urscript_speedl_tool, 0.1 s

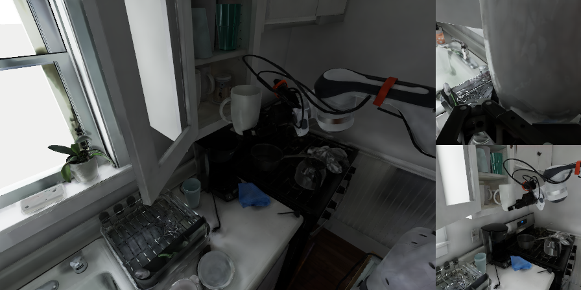R 81 340 617, -95 31 -7, -8 -3 100, 79. Camera 855, 0 56 83, 100 0 0

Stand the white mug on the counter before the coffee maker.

speedl(in_tool([-0.066, -0.038, -0.010, 0.06, -0.02, -0.01]), a=5)
rq_move(141)
